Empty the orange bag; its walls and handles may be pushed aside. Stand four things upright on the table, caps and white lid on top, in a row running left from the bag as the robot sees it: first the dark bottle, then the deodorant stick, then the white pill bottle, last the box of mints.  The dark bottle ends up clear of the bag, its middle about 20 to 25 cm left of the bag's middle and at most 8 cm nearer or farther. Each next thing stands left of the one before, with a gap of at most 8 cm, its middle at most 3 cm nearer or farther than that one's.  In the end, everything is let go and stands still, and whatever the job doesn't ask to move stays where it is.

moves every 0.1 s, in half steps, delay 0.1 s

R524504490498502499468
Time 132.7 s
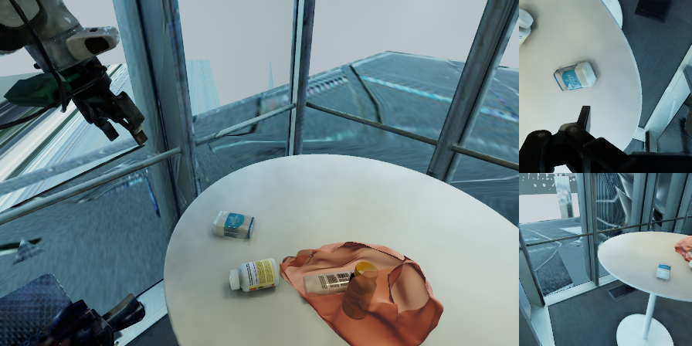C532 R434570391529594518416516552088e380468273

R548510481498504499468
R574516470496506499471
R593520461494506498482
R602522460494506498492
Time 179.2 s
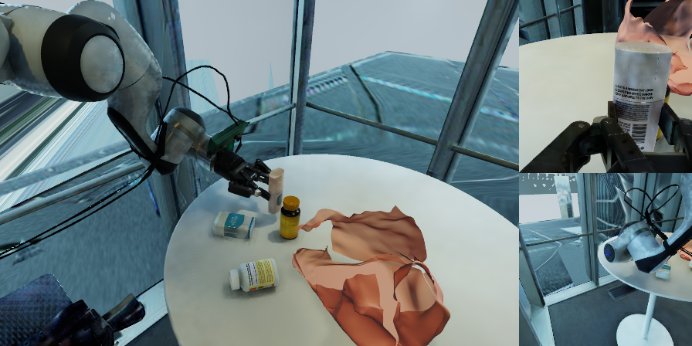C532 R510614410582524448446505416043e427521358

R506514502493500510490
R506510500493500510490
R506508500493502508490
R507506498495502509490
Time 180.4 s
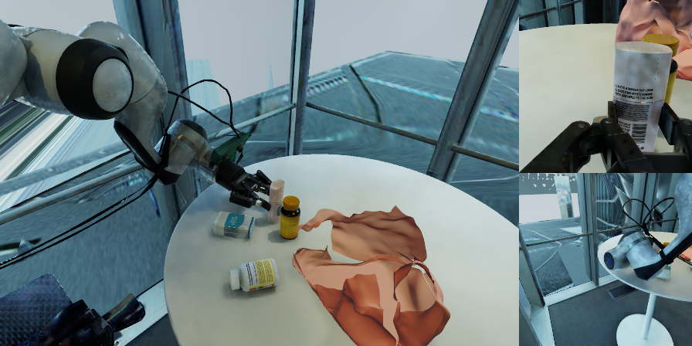C532 R510622410582524448446502416043e428527359

R504484495498502508490
R502488494498502506490
R498490493
R493494494
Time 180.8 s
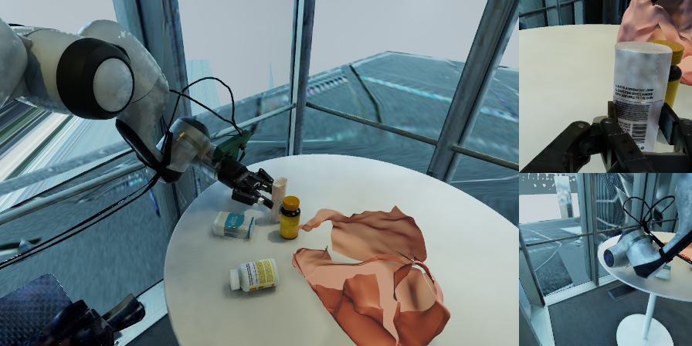C532 R512620410582524447446500416043e428526359

R491498495
R489502495
R492502493
R494502492
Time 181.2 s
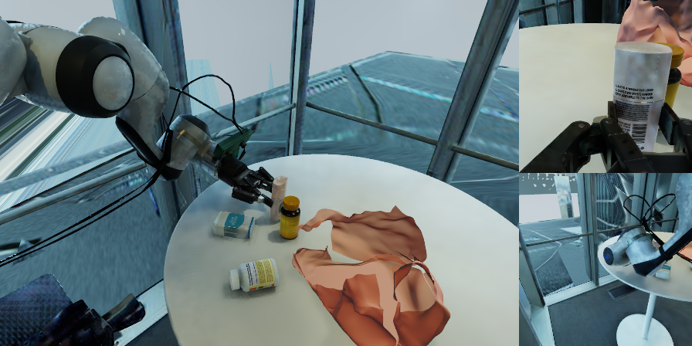C532 R511620411581526447446499416043e429526359

R498500493
R499500496
hold
hold
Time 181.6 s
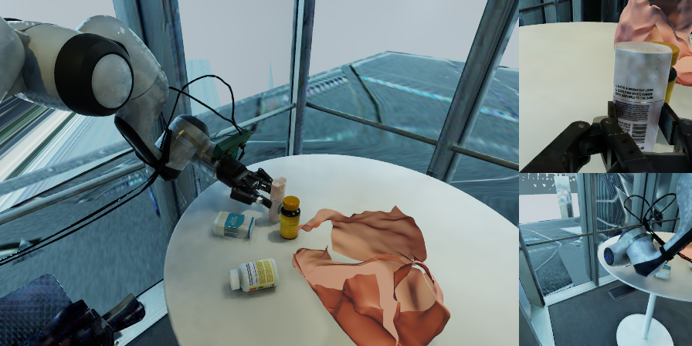C532 R511620410581526447445499416043e428525358

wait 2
R502508501
R502514501
R501520502
R503522503
R503524505
R503524505
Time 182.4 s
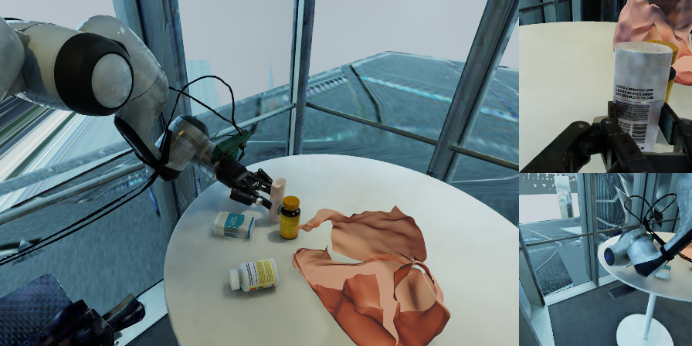C532 R510620409581526447445499416043e429525358

R505522506501500498527
R505518506501500498527
R504516507502500499527
R506514508502500499520
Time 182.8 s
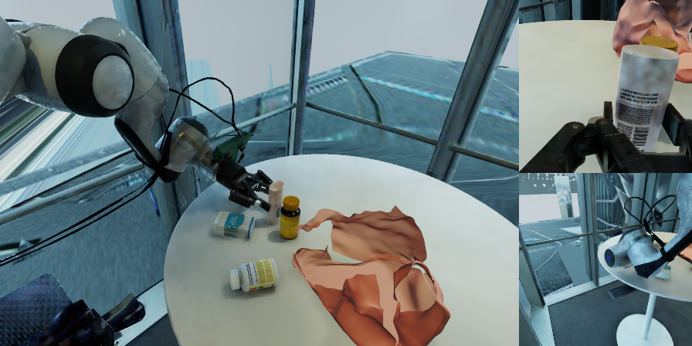C532 R510621409581526447445498416060e429525359

R506514508502500499510
R506514508
R507512506
R505508506
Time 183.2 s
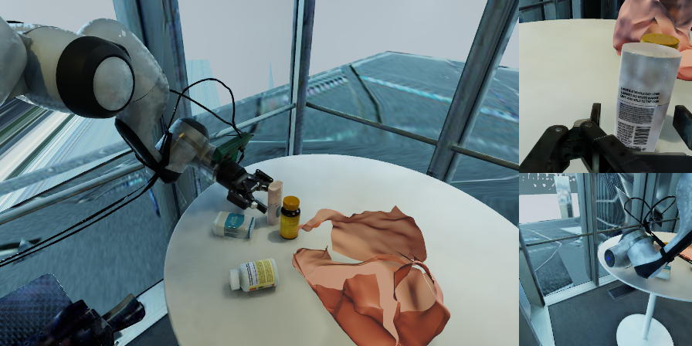C532 R510623409581526447445499416071e429526359

R505504506
R503500505
R501496502
R499496502
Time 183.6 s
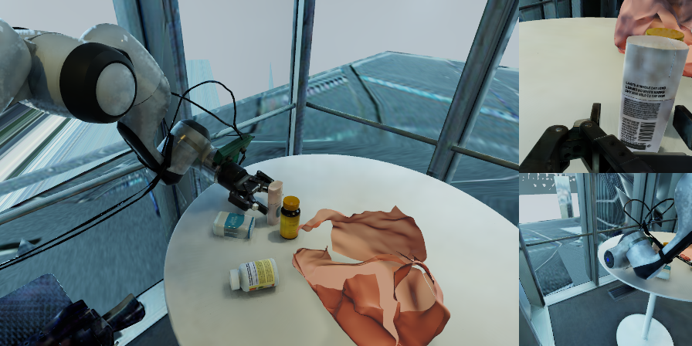C532 R511624410581526447445500416071e429528359

R483478509
R466462521
R436432533
R408404541499502502500
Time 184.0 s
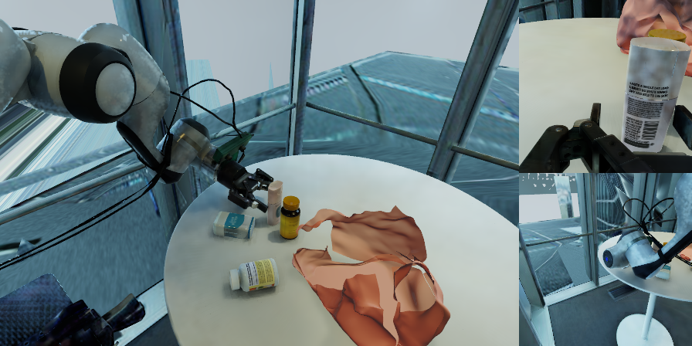C532 R509622413581527448446502416071e427526359

R400402505504508507500
R407410470511512514500
R420424432513514519500
R446444423511512514500
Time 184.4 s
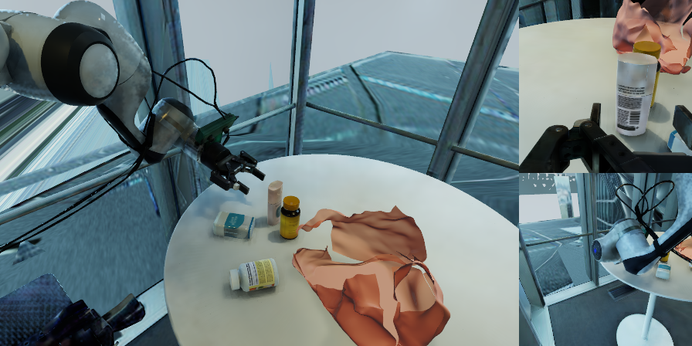C532 R496611417578533447443504418071e423519358

R451452408514512515500
R448460401518512518500
R442464393523514521500
R450464410520510516500
